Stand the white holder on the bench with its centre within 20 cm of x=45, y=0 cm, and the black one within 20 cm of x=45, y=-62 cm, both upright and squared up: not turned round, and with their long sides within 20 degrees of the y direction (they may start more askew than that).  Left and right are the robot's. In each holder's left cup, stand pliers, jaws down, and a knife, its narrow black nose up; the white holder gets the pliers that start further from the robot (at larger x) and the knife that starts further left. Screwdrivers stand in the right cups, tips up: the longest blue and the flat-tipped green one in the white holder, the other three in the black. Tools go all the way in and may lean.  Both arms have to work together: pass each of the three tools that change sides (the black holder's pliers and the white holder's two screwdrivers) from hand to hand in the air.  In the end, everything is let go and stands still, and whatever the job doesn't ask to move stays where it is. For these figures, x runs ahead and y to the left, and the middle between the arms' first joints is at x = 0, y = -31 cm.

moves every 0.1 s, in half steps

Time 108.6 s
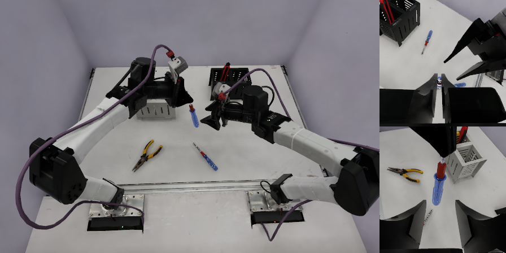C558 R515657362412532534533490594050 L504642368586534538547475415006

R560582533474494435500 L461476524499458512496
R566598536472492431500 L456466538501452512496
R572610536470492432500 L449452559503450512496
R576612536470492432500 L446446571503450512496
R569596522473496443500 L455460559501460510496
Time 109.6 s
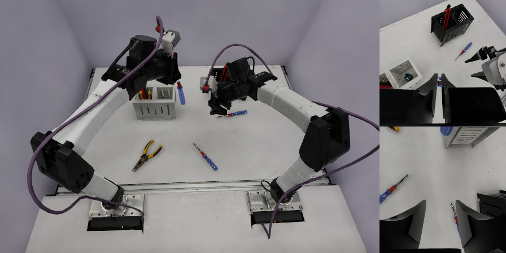C558 R524670379432571517506482598053 L492630388554544572583485446006

R580584530477502445500 L448478571499462512496
R584588531477500441500 L446482575499458512496
R590590529476498437500 L442486577497456514496
R583580521479502443500 L451488563497462512496
R585584519479500439500 L449490561497458512496
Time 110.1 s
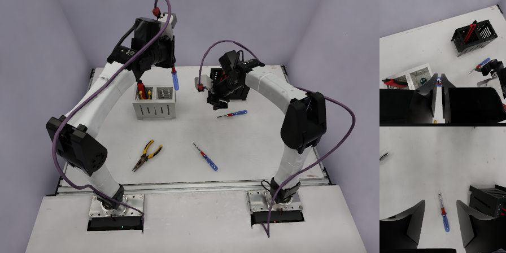C558 R528677390448584512494482598055 L486626402534546582594490466006

R593586515476498435500 L447496557495454514496
R591584523478494429500 L449500553497448514496
R591588521478492425500 L453512549497446516496
R590588503476492423500 L460536528495454514496
R590580491476494425500 L471544514497464512496
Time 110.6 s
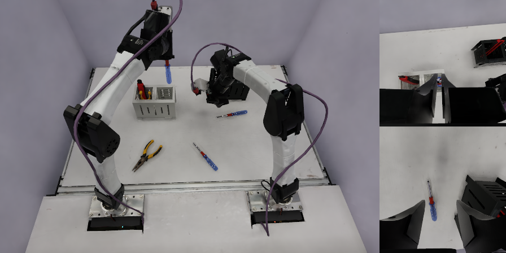C558 R533686400471595509481485597055 L480628412508549587600497493006

R579564480476496437500 L480534503498476508496
R573558472479500445500 L484528501500484506496
R570554470479504453500 L488518503502490504496
R569552472482506457500 L492514502504494502496
R563554474482506461500 L494508502
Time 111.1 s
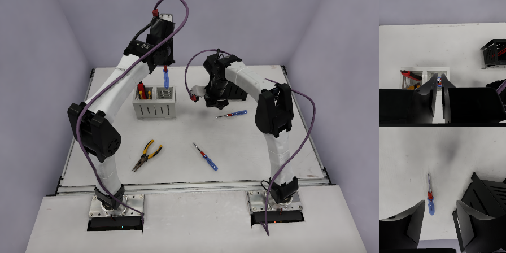C558 R536691400486599506473490596055 L478634412499552585600501501006

R561548475482508465500 L496500500
R557548473482508467500 L496490500506498500496
R557548473482510469500 L496484498508498500496
R555550473484510471500 L496484498506498500496
R555548473484510473500 L496484498506498500496
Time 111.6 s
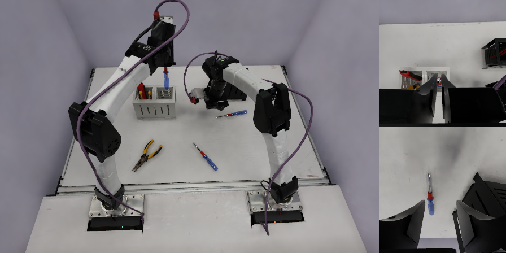C558 R536694400489599506472492596055 L478636412499552585600501501006

R553546473484510473500 L496484496506498500496
R554544471482510473500 L496484496506498500496
R554542471482510473500 L496484496506498500496
R554542471482510473500 L496484496506500500496
R554542471482510473500 L496484496
R554542471482512473500 L496484496
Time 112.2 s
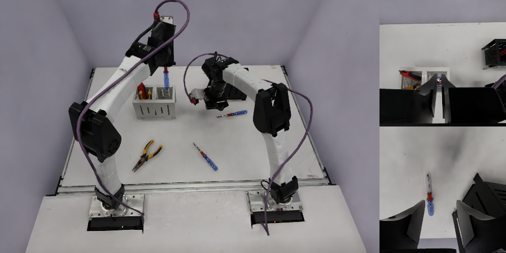C558 R537695401490599505472492596055 L478636412498552586600501501006

R550540469483510475500 L496484496
R542526472485510479500 L496482496
R537512474489508485500 L496484496
R533508478491508486500 L496484494
R531508478491508486500 L496484494
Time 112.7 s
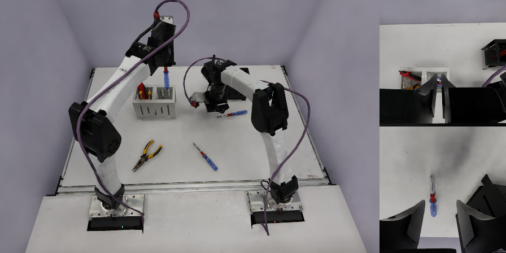C558 R538699400495600503472496596055 L478636412498552586600501501006

R529506478491508486500 L496484494
R529506480491508486500 L496484494
R531506480491508488500 L496484494
R531506480491508488500 L496482494
R531506480491508488500 L496480494
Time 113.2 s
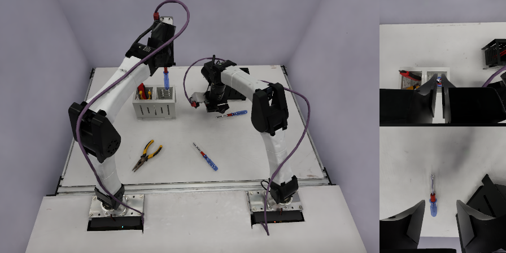C558 R539699400495600503472496596055 L478636412498551586600501501006

R529506480491508488500 L498482496
R529506480491508488500 L498486498
R525504481491508488500 L498492498
R523504483491506490500 L498494498
R523504483493506490500 L498494498
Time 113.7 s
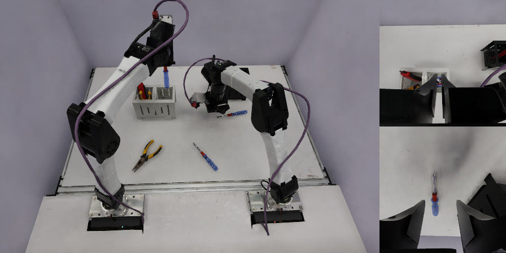C558 R539699399496600502472497596055 L478635412498550586600500502006

R521504485493506490500 L498494498
R521504485493506490500 L498496498
R519504487493506490500 L498496498
R519504487494506492500 L498496498
R519504487494506492500 L498496500
R519504487494506492500
R525524485494506492489 L500504500
R533546482494506492489 L500512502
R537568480494506492478 L500536504498500500496
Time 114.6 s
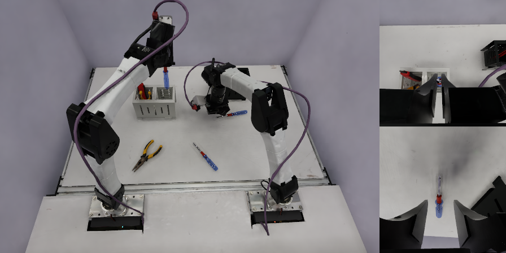C558 R541703396499600498473502596043 L478636412498550586600501502006

R536572490498506494486 L500556508496500500496
R524552507504506498490 L505574514492500500496
R515538513506506500500 L507584520490500499496
R511526513506504498500 L509568522492500496496
R510528507 L512582527490500497496
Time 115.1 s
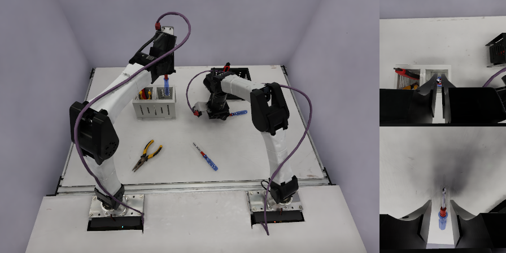C558 R543711395498600499474501597031 L478645412498553585600502502006

R514532503 L516604529486500497496
R516532499498504494500 L518612529484500497496
R516536497498504494500 L513628525482502499496
R518538497498504494500 L509626524482502497496
R518544497498504494500 L507610522486500497496
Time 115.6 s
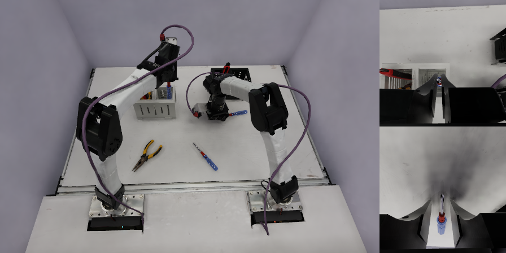C558 R543714396498600499474500597031 L480659414498558582600502500006

R518554497498504494500 L505598522488500497496
R518558497498504494500 L501580520492498496496
R518562497498504496500 L499570516492498496496
R518544497498504496500 L497556514492498496496
R518526497498504496500 L497548514492498496496
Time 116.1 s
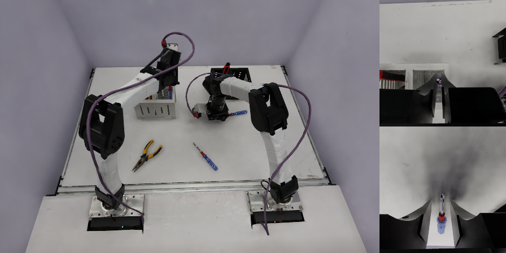C558 R543714396499600500474499597031 L481665415499558581600502500006

R518516497496504496469 L497548512492498496520
R518506497496504496469 L497550510490500499520
R518506499498504496479 L498538504486500499518
R516508501 L496528494480500499500
R514492501 L497504480472500500500
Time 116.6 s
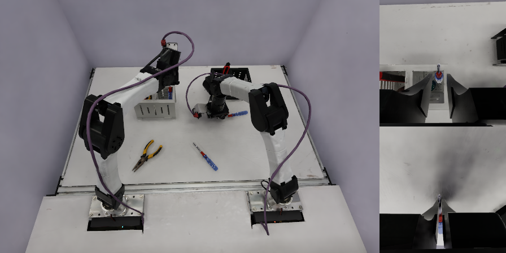C558 R543714395499600500474500597004 L481664415499558581600501500024

R514476501 L496478468464498500500
R512456501 L496484468466498500500
R508442506 L494512466466498502500
R508432504 L492552466464500506500
R510436499 L492562470464500506500
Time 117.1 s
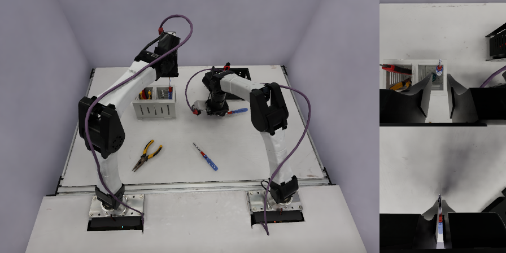C558 R542709397499600501474499597004 L480653412499563578600499501024

R514442493496504496497 L497550482472500504500
R514450491496504496497 L499544488476500501500
R512452493 L502544492480500501500
R512454493 L502546496480500501500
R512452493 L502546498482500501500
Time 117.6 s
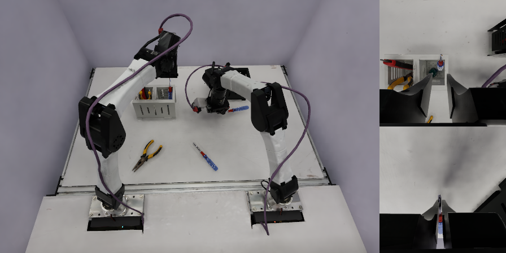C558 R543705397500600499474501597004 L480653410499566575600500501024

R510450495 L502546500484500501500
R510450497 L502546498484500501500
R508454498 L502546500484500501500
R510460495 L500546500484500501500
R510466493 L500546500484500501500
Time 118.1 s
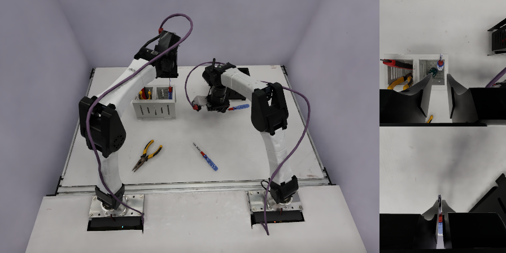C558 R543702397500600499474501597004 L480653410499567575600500501024

R510470493 L502546500484500501500
R510470495 L502546500484500501500
R510470497 L502546500484500501500
R508470498 L502546500484500501500
R508470496 L502544500484500501500
R508470496 L500542498486500501500
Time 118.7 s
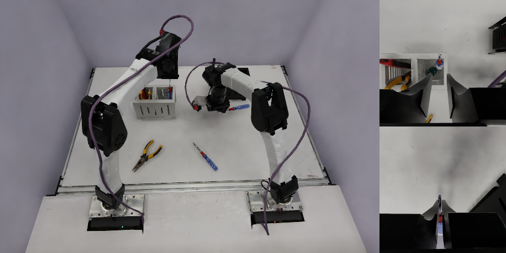C558 R543702397500600498474502597004 L481656410499569572600500501024

R508470498 L498528498490500501500
R510470497 L496512498
R510470497 L494508498
R508470498 L494508498
R508470498 L494508498
R508470498 L494508498
R508468498 L494508498
R508470498 L494508498
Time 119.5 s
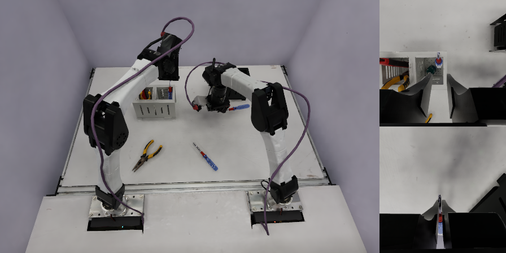C558 R543702397500600498474502597004 L481658410500571571600500500024

R508472498 L494506500
R508474498 L494506500
R508476498 L498504500
R508476498
R508474498
R508474500
R508476498
R508476498
R508474500
R508470500506506504497
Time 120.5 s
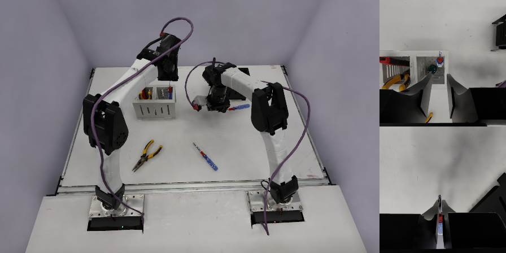C558 R543702397500600498474502597004 L480659410499572570600500501024

R508466502508510506497
R508454506515520515497
R509444510521530523497
R513430519528538533497
R512422531532542536497
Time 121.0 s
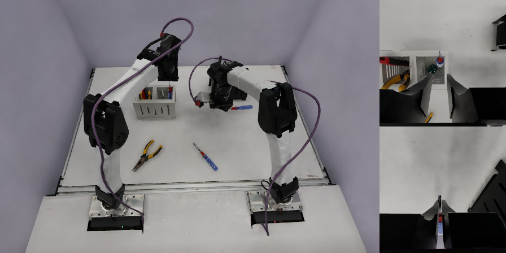C558 R545696396493600504485495599004 L480659410499572570600500501024

R510416541534544540497
R509414550534544540497
R511412553532544542497
R513408555532544542497
R517404559532544542497
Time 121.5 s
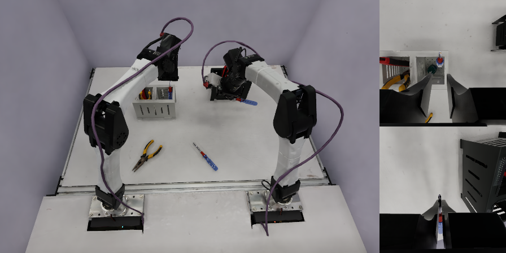C558 R548682404476594525513477597004 L480659410499572570600500501024

R517398561532544542497
R518392567534542542497
R518388571535542544497
R520380579538542544497
R521368585541542546497
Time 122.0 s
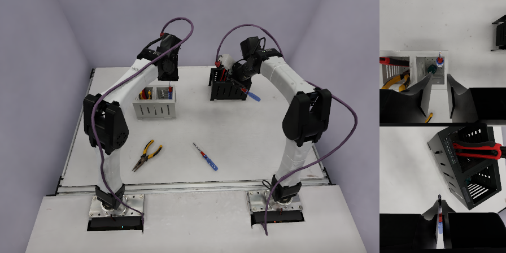C558 R554671413467584544541471586004 L480659410499572570600500501024

R521358589545542546497
R521354589547542545497
R523354587547542545497
R523356585547542545497
R525356583547542545497
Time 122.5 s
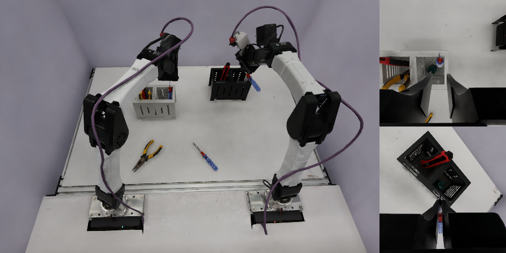C558 R559656425465568565567470568004 L480659410499572570600500501024

R525358581548544543497
R526360579550544543497
R528364577550546543497
R532368572552548543497
R536374566552548543497
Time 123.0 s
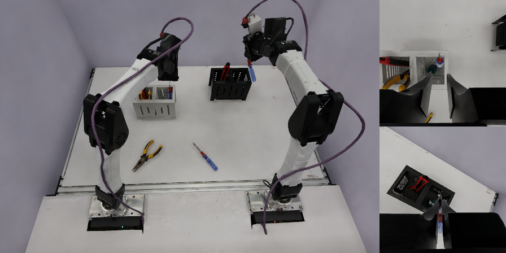C558 R562645436470549582586477545004 L480659410499572570600500501024

R535386558552550543497
R535400550550550541497
R532414542550550541497
R528420537550550541497
R523430525548540535497
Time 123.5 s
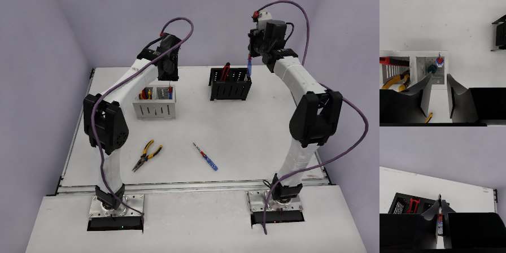C558 R566642442484534593597488521004 L480659410499572570600500501024

R517432519544532528497
R511432513541524522497
R511430509537520518497
R508428508535516514497
R508432506531512510497
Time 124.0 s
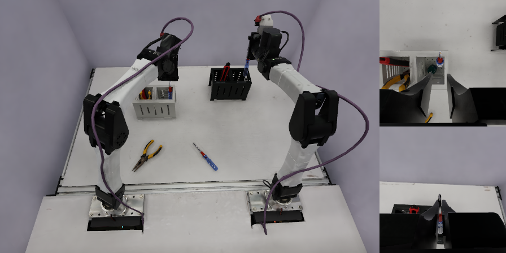C558 R567645444493525597600496508004 L480659410499572570600500501024

R508434504529510508497
R508442502527508509497
R506448500524506507497
R506444500522506507497
R506438502524506507497
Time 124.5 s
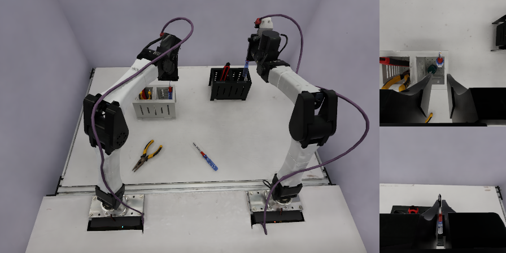C558 R567647445494523597600497507004 L480659410499572570600500501024

R506432502524506507497
R506434502524506507497
R506436500522506507497
R506438500522506507497
R506438500520506507497
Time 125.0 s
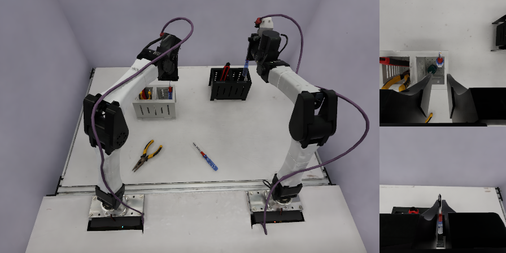C558 R567646445494522597600497506004 L480659410499572570600500501024

R506438500520506507497
R506438500520506505497
R506438500520506505497
R506438500520506505497
R506438500520506505497
R506438500520506505497
R506438500520506505497
R506440500520506505497
R504450500518504505497
R502470502512502503497
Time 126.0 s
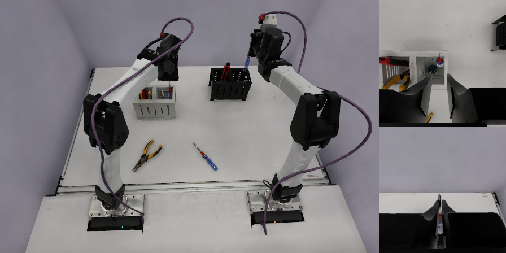C558 R568639445496514599600499504004 L480659410499572570600500501024

R500492502
R500504504
R500506502
R500506502
R500506502
R500506502
R500504504
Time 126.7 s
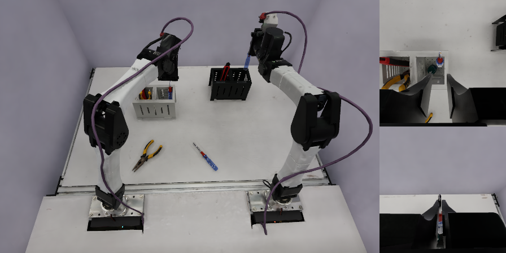C558 R568638445497513599600499504004 L480659410499572570600500501024

R500504504
R500502504
R500504502
R500504502
R500504502
R500512504
R500520504
R500544504
R500564506
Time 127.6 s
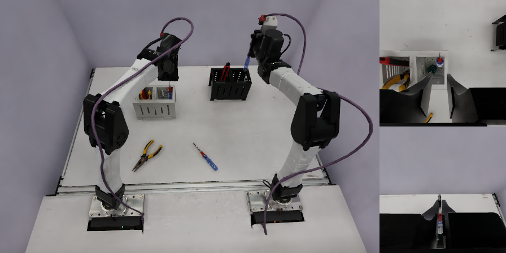C558 R568641444497513599600499504004 L480659410499572570600500501024

R505584510
R507594514
R507582518
R507596522
R507606522
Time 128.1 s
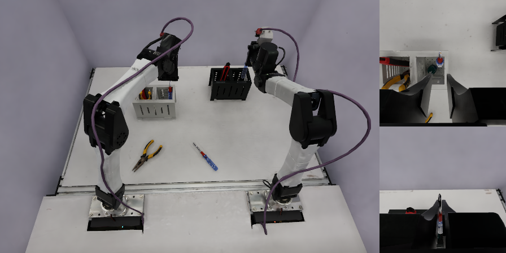C558 R568652444497512599600499504004 L480659410499572570600500501024

R509600520
R509606518
R509604516
R509592514
R507586512
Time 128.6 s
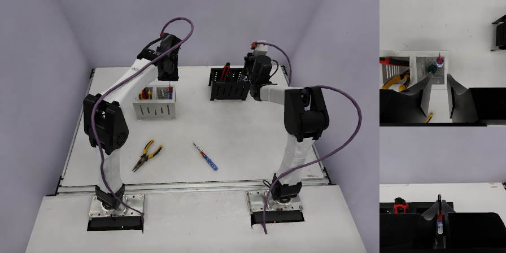C558 R569668445497512599600499503004 L480659410499572570600500501024

R507568510
R507552510
R506540508
R506538506
R506542506494498498520
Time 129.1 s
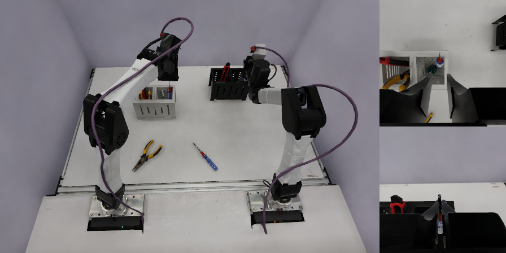C558 R569670446497509600600500503005 L480659410499572570600500501024

R508544504494498498520
R506546504492498498518
R508546504492498498500
R506550504490498499500
R506550504490498499500
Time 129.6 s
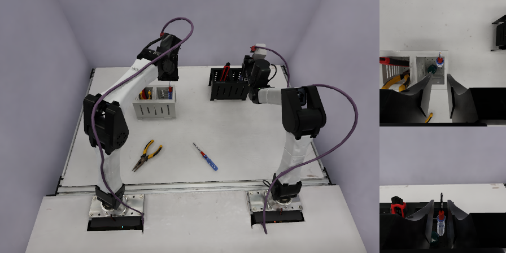C558 R569669446497508600600500503023 L480659410499572570600500501024

R506550504490498499500
R508540498486498499500
R508528492484498499500
R507498474474498497500
R504468458466496496500
R498444434458492494500
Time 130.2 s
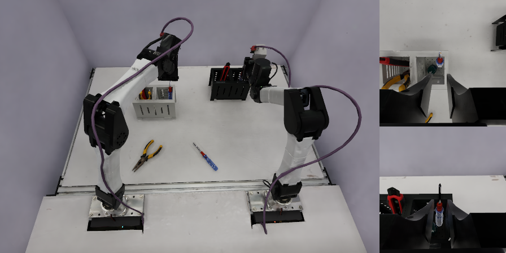C558 R570670442497519598600498503023 L480659410499572570600500501024

R492424420458490492500
R481450411455486490500
R470496399449484487500
R469536406447482485500
R459552404447480483508
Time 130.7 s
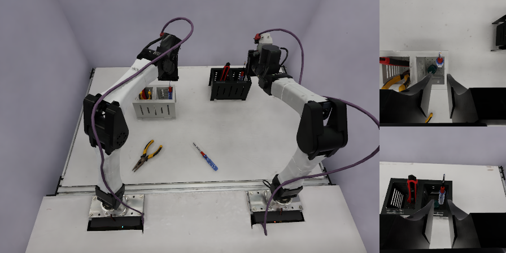C558 R567659428494537593600496509024 L480659410499572570600500501024

R457544404453480483508
R454526400457482484506
R450514401463482484506
R450514401465484486506
R455518402465486484505
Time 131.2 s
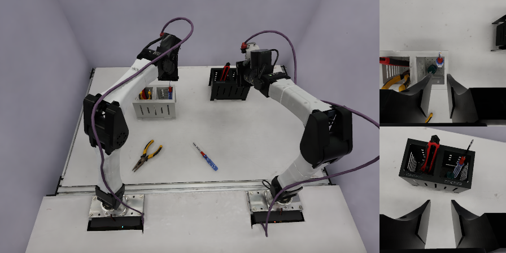C558 R557664412486557581597493521035 L480659410499572570600500501024

R474516427473492485500
R476516429473494485506
R474516427473494487506
R463514418471494488500
R470506432477494489500
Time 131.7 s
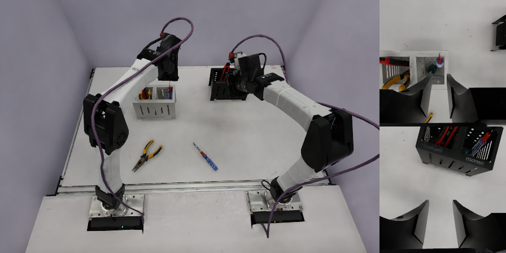C558 R549668399485569570595490530041 L480659410499572570600500501024

R468508432477496489506
R472512429477496489506
R466516420473496487500
R472512435477496489500
R470512434477498487506
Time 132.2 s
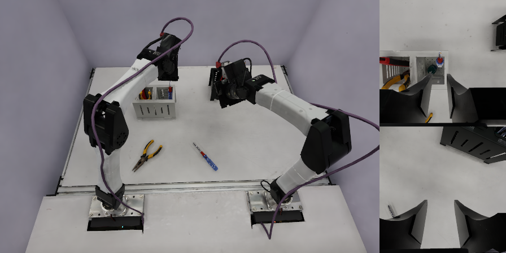C558 R539671388483577561592490537047 L480659410499572570600500501024

R472518433475498487506
R466526424471496484500
R472528435473496485500
R474538435471496484500
R476546433469498482500
